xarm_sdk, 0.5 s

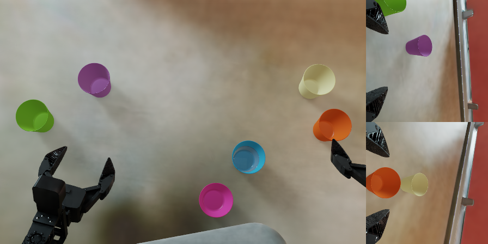R 376 -341 151, 74 32 -59, 40 -92 0, 92. L 279 233 147, 82 -12 -56, -16 -99 -2, 92. Camera 186 16 1046, 19 2 -98, 9 -100 0
right.set_servo_cartesian([375.5, -340.8, 150.8, -179.9, -53.5, 23.3])
right.set_gripper_position(850)
left.set_servo_cartesian([278.6, 233.1, 146.8, -177.8, -56.0, -10.9])
left.set_gripper_position(850)

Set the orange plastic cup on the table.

right.set_servo_cartesian([373.3, -341.2, 127.2, -179.9, -52.7, 27.6])
